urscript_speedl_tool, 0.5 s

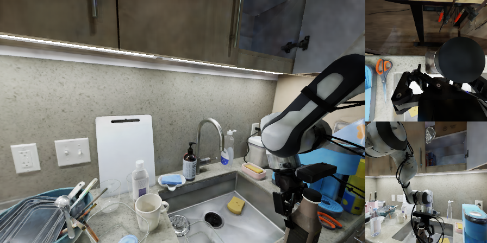R 376 389 373, 18 91 -37, -91 1 -42, 88. Camera 488, 1 21 98, 100 -4 0

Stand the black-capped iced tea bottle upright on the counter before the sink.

speedl(in_tool([0.008, -0.002, -0.196, 0.00, -0.23, 0.00]), a=5)
rq_move(0)
